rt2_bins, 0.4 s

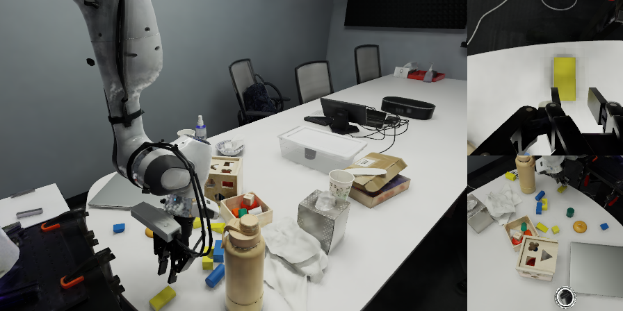R 322 -149 71, -37 -6 -93, -17 99 0, 36. Camera 126 -650 646, 57 69 -44, 77 -64 -1

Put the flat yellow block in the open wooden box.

0 120 126 108 127 128 128 92
